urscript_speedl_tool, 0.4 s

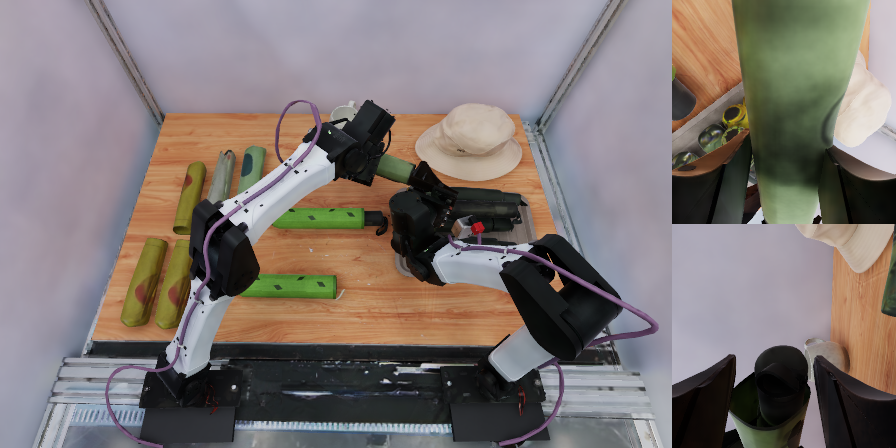R 179 680 516, 47 14 87, -6 99 -12, 57. L 68 675 553, 9 77 63, 31 -62 72, 43. Camera 859, -1 86 51, 100 2 0

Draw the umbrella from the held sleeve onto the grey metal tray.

speedl(in_tool([0.000, 0.000, -0.001, 0.00, -0.01, 0.01]), a=5) # right
rq_move(225) # right
speedl(in_tool([-0.002, 0.000, 0.005, 0.00, 0.01, -0.01]), a=5) # left
rq_move(185) # left
